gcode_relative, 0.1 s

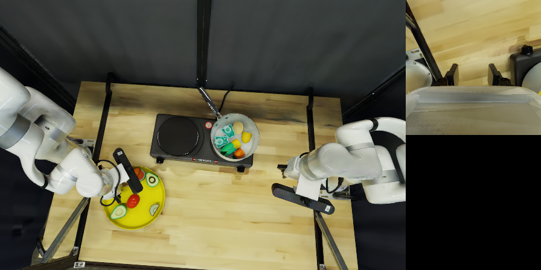R -45 -303 201, 0 0 -100, 26 96 0, 46. L -95 356 39, 12 9 -99, 81 57 15, 68. Camera -204 3 1084, 31 1 -95, 7 -100 1

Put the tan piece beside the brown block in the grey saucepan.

T1 G91 G1 X0.0 Y0.0 Z0.0 A0.0 B0.0 C0.0 S45.8
T2 G91 G1 X0.3 Y0.7 Z-1.4 A-0.1 B0.1 C-0.1 S60.9
